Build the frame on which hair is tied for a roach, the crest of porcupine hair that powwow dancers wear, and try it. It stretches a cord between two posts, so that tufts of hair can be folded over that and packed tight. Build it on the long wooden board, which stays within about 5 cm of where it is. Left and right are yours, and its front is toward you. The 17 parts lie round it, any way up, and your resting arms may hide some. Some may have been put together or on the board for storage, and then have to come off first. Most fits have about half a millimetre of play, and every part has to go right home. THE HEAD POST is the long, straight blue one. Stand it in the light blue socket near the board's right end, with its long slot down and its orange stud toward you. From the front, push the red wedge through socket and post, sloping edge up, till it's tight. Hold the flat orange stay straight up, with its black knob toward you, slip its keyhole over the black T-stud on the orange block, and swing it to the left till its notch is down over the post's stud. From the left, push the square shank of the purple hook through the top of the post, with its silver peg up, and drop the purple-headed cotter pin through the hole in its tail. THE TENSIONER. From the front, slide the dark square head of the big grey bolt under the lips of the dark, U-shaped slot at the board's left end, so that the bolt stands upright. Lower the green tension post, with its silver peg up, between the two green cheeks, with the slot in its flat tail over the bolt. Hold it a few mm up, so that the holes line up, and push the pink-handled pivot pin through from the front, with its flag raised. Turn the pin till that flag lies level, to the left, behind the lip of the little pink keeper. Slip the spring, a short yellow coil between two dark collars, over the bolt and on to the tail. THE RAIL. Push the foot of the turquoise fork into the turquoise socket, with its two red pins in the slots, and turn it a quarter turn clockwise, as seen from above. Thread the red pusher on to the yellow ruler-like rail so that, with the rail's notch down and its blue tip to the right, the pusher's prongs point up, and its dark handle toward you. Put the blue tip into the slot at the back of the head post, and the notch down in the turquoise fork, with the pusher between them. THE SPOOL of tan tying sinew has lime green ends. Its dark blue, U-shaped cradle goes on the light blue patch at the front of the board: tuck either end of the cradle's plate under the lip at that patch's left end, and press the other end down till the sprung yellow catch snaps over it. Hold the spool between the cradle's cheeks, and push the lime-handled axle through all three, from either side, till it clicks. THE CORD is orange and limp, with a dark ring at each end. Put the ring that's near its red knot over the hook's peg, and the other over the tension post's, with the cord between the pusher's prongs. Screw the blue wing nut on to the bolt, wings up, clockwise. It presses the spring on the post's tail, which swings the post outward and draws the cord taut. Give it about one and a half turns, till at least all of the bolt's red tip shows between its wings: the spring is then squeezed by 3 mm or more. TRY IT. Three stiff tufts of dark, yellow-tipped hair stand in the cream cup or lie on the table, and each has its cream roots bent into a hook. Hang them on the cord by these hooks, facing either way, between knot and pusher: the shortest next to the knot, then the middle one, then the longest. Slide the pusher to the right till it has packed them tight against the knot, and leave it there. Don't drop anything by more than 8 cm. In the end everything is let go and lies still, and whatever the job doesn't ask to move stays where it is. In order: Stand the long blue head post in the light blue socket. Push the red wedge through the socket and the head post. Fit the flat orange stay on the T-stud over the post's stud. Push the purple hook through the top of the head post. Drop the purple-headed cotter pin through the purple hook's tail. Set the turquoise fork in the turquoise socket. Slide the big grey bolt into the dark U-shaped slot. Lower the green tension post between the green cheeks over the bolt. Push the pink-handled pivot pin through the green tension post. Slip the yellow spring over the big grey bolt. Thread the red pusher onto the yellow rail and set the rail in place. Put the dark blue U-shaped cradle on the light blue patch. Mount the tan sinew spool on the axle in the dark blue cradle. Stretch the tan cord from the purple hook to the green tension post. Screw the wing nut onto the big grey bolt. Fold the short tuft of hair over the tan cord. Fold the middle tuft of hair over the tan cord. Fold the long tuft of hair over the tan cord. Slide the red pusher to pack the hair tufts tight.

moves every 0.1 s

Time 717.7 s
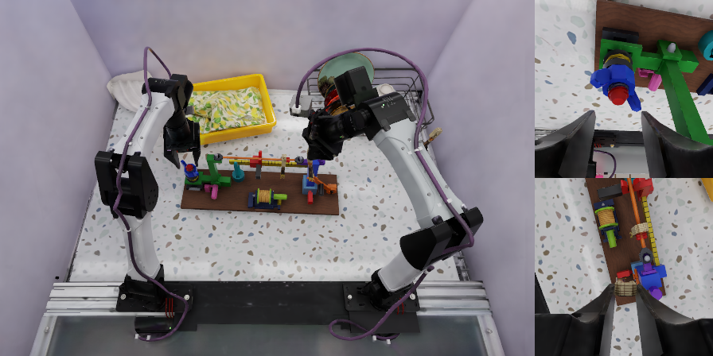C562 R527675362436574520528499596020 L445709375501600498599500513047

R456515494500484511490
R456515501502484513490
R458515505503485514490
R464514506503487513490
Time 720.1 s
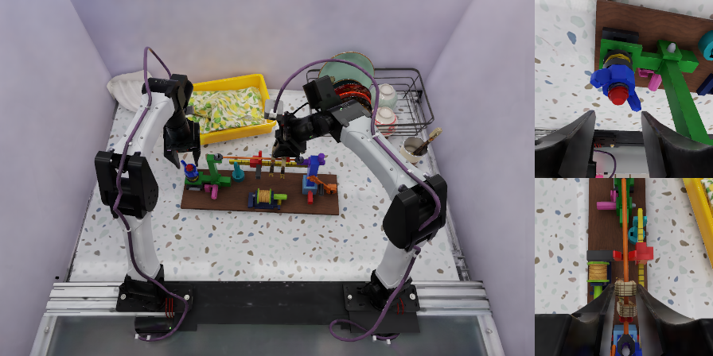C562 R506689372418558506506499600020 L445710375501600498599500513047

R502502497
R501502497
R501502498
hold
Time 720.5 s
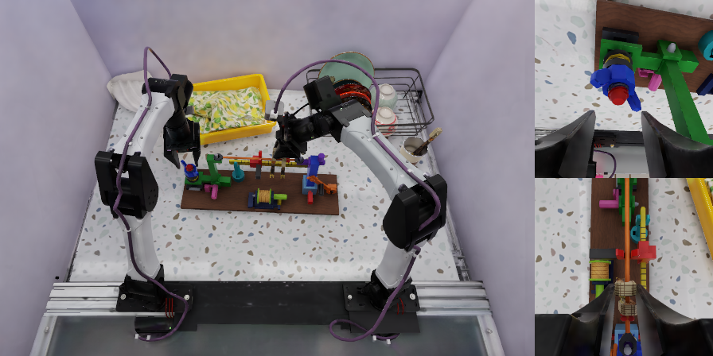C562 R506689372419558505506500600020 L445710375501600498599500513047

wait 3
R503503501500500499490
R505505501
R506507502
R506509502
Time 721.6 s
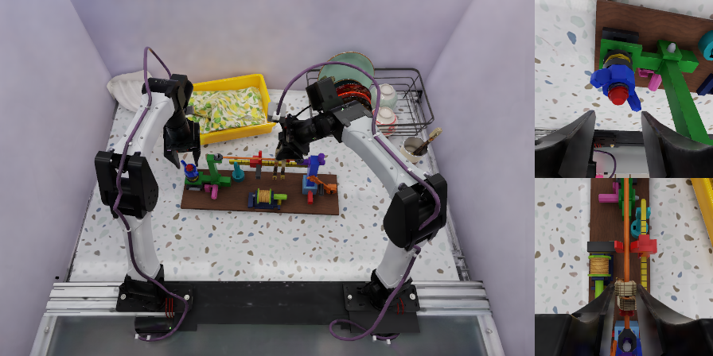C562 R508692372419559504506501600020 L445710375501600498599500513047

R499516502
R498515503
R498511503
R499511502
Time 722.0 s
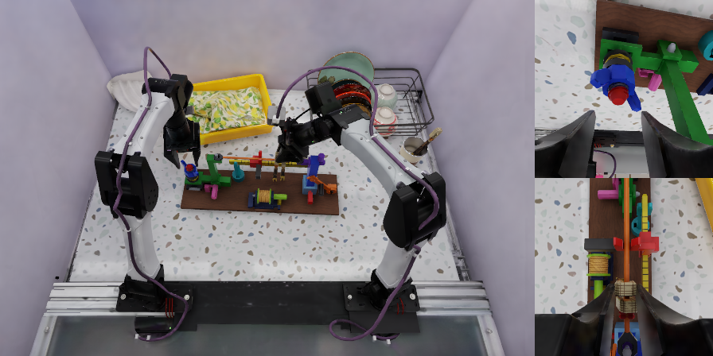C562 R508694372419559504506501600020 L445710375501600498599500513047

R499512501
R500513500500499499490
R500509499
R500507499
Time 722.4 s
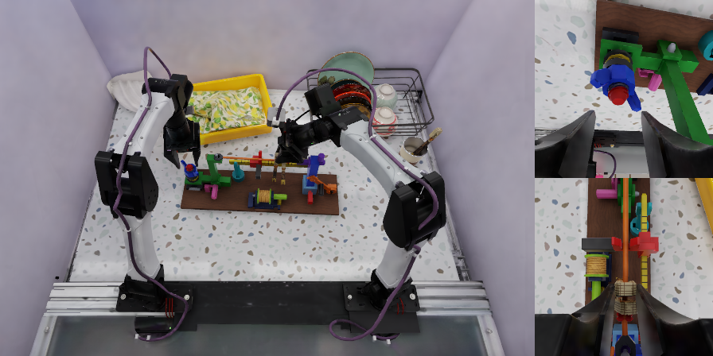C562 R508696372419558504505500600020 L445710375501600498599500513047

R501507499
R501508499
R501508499
R501507499
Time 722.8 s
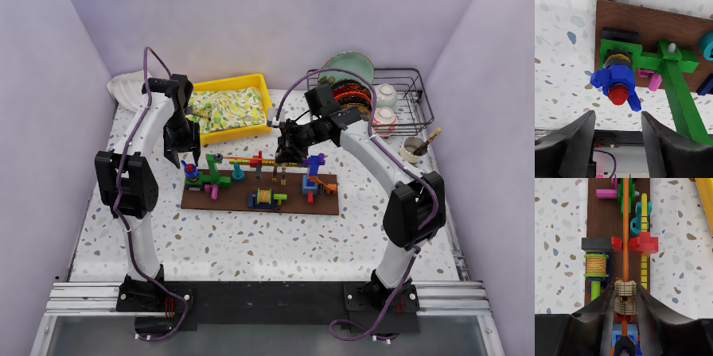C562 R508696372419559504505500600020 L445710375501600498599500513047

R501507499
R501506499
R501505499
R501504499
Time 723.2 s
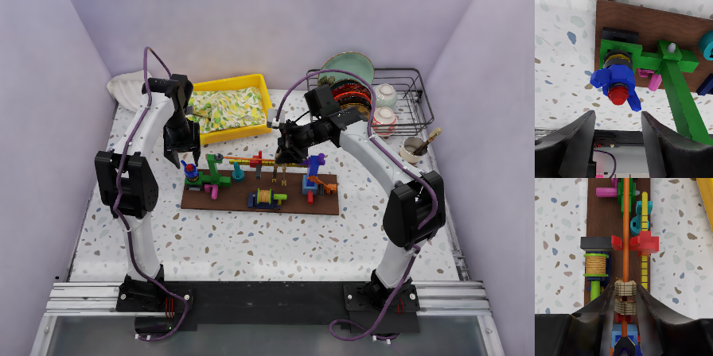C562 R508697372419559504504500600020 L445710375501600498599500513047

R501503499
R501503499
R501503499
R501502499
R500502499
R501502499
R501502499
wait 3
R501500499
R500499499
R500497499
R500496499
R501495500
R501494500
R501493500
R500493501
R500493501
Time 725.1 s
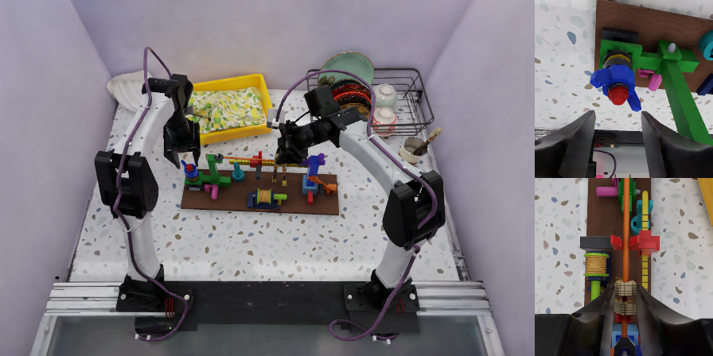C562 R508697372419559503504500600020 L445710375501600498599500513047

R500493501
R500493501
R500494501
R501496501
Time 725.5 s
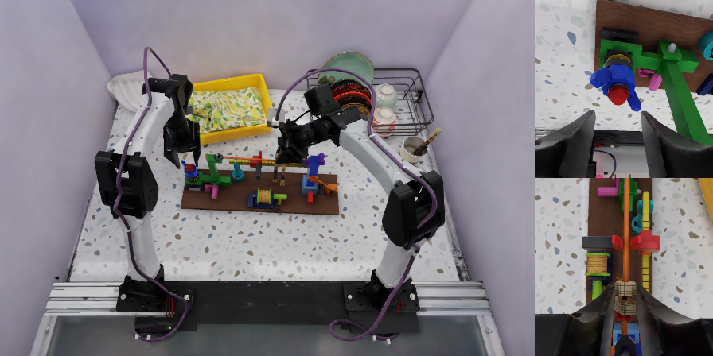C562 R508696372420559503505501600020 L445710375501600498599500513047

R500497501
R500497501
R500498501
R500498501
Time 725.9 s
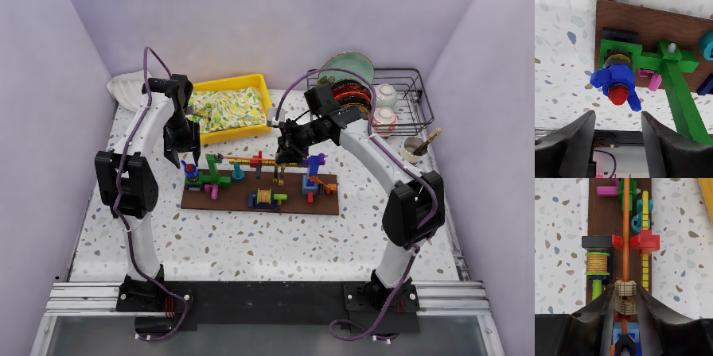C562 R508696372420560503505501600020 L445710375501600498599500513047

R500498501
R499498501
R499498501
R499498500
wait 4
R499497501
R499495501
R499495501
R499496500
R499497500
R499498500
R499498500
R499497500
R499497500
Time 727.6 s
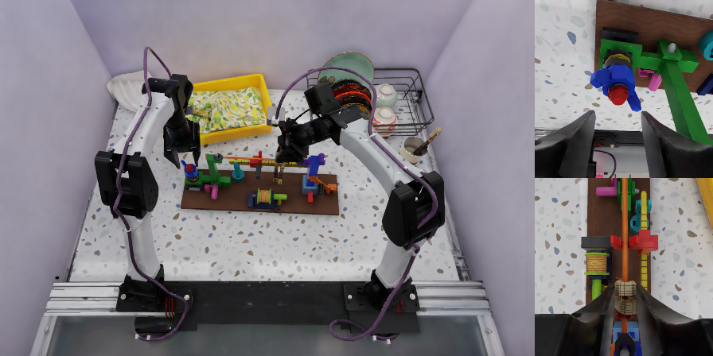C562 R508696372420560504506501600020 L445710375501600498599500513047

R499498500
R499499500
hold
hold
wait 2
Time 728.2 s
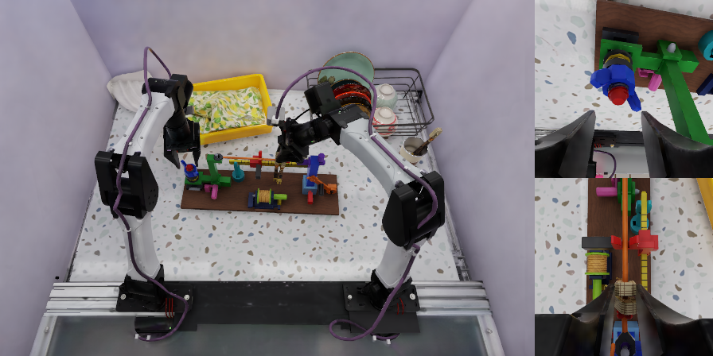C562 R508695372420560504506501600020 L445710375501600498599500513047

R499499500501500501514
hold
hold
R499499500501500501489
